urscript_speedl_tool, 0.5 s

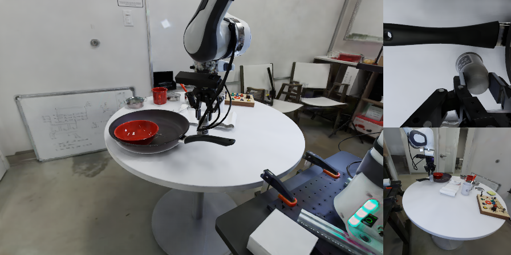R 52 297 640, 1 100 0, -89 1 45, 34. Camera 417, 1 47 88, 100 -3 0

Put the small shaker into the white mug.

speedl(in_tool([0.000, 0.001, 0.000, 0.00, 0.00, 0.00]), a=5)
rq_move(255)
